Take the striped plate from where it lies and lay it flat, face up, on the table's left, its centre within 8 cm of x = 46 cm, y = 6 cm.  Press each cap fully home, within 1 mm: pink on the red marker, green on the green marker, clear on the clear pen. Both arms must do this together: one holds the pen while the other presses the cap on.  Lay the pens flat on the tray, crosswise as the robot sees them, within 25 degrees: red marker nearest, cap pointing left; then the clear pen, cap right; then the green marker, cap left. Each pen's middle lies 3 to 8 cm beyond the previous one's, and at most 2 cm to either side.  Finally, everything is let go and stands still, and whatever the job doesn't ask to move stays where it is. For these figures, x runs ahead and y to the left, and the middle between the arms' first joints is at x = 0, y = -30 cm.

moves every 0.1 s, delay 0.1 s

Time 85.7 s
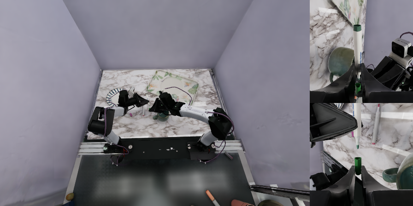C561 R492707354431560541570570514010 L487707372584525548525403506011

R498498506 L502497497
R498498505 L501497497
R498498504 L501497498
R498499503 L501497498
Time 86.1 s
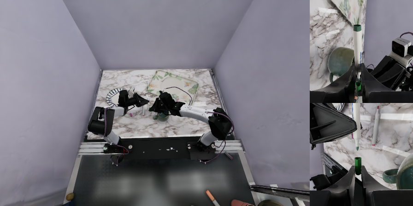C561 R492707354432560542570570513010 L487707372584525548525403506011

R498499503 L502498497
R498499503 L502498497
R498499502 L501498498
R498500502 L501498499
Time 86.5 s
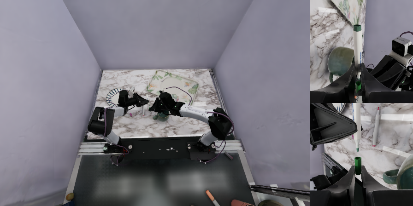C561 R491707355432559543570571513010 L487706372584525547525403506011

R499499501
R499497501
R499497501
R499497501
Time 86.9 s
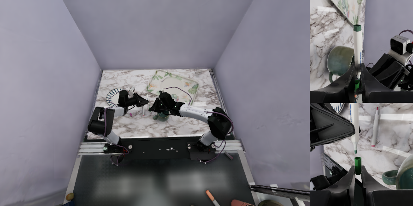C561 R491707355432560543570570513010 L488706372585524547525403505011

R499497501
R499497501
R499497502501501500490 L499502500499500500490
R499497503 L499503499
R499497503 L499504499
R499497503 L500505498498500501490
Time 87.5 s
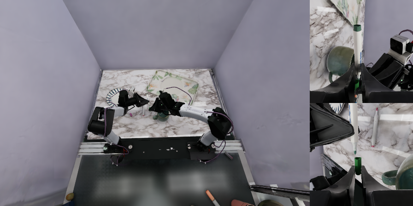C561 R491707355432560543570570513010 L488706372585524547524403505011

R498498502 L500505498
R498498502 L500505498
R498499502 L499505499
R499498501 L499505499
R499498501 L499505499
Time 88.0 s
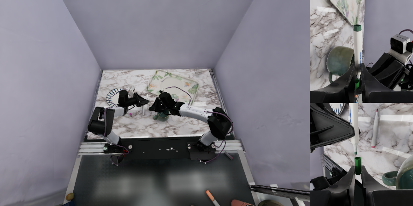C561 R491707356432559544570570513010 L488706372585524547524403504011

L499505499
L499504499
L500503499
L500502500
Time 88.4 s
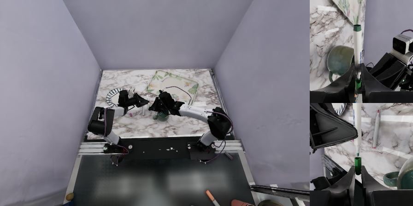C561 R491707356432559544570570513010 L488707372585525546525403506011

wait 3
L500500500
L500500500501501499490
L501499498500502499490
R500500500501501500490 L501499496500503499490
L502499495500504498490
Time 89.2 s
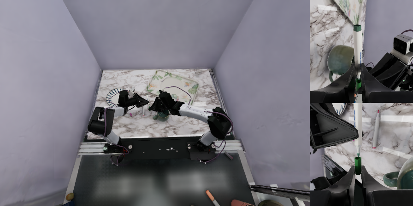C561 R491706356432559544570570513010 L488707371585525546525403507011

L502499494500504498490
L502499495500503499490
L501500497
L501500497
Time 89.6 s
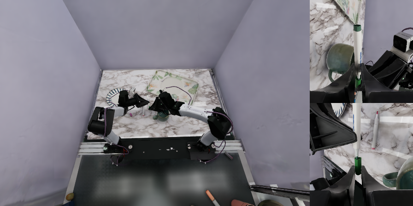C561 R491707356433559545570570513010 L488706371586525544524403507011

L501500497
L501500497
L501500498
hold
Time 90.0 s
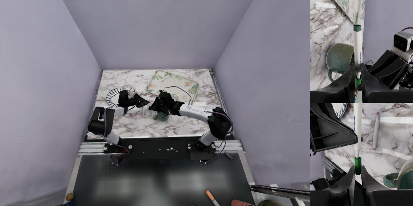C561 R491706357433558545570570513010 L488706370587524544524403507011

hold
hold
R501501499
R501501499
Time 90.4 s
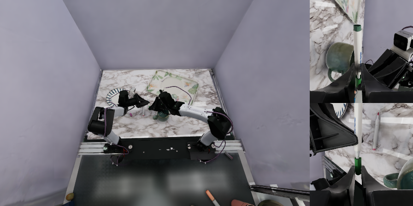C561 R491706357433558546570571513010 L488706370587524543524403506011

R501501499
R501502499
R501501500499501501490 L500500500
R500500501 L500499500501501499490
R500499502499502502490 L500497500
R499498502499503502490 L501496500502501498490
R499498504500503502490 L501497500
R499498506500503502490 L501497499
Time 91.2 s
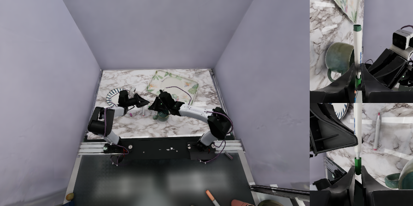C561 R491706357432558546569572511010 L488706370587523543523403504011

R500498509 L501498498
R499497510501502501490 L502499496499502499490
R498496512 L502499495499503499490
R498495514 L502500494499504499490
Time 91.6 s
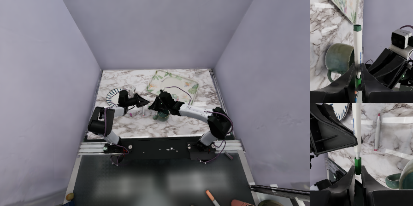C561 R491706357433557547568572510010 L488705370587523543523403504011

R497495515501502501490 L501500494500503499490
R497495514500503501490 L501500494500501499490
R497495513501504501490 L501501494499500499490
R497495512503505501490 L500502494497499499490
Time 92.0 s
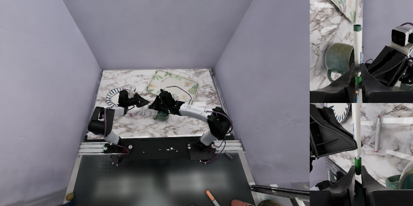C561 R491705359432557547568573509010 L489705370588522543523403502011

R497496511505504501490 L500503495494499499490
R497496512506503501490 L500503495492500499490
R498496512506501501490 L500503495493502499490
R498496512506500501490 L501503495493504499490
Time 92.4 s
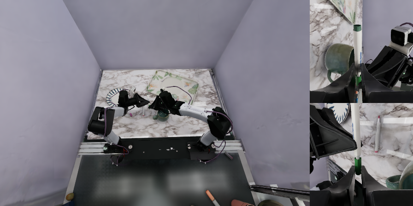C561 R491705359433557547568573509010 L489705370588521543523403502011

R497496511504499500490 L501503494495505499490
R497496511502498500490 L502502494496506499490
R497496510501500500490 L502502493497504499490
R497496510501502500490 L501502492497502499490
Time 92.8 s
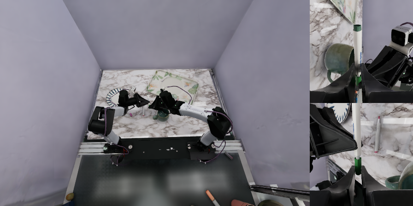C561 R491705359432557547568573510010 L489705370588522542523403502011

R497495510502502500490 L501502493497502499490
R497495510502502500490 L501502493497502499490
R497496511502502500490 L500502493497502499490
R497495510502502500490 L500502493497502499490
R497495510 L500502493497502499490
R498496509502502500490 L501502493497502499490
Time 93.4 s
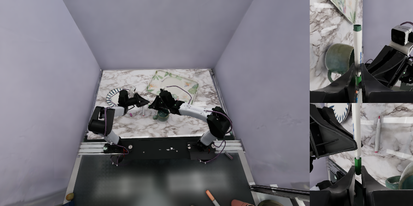C561 R490705359432557546568573509010 L488705371588522543523403502011

R499496508502502500490 L502502492497502499490
R499495507503502501490 L502501493497502499490
R499495507503502501490 L502501493497502499490
R500494507503502501490 L502500493498503499490
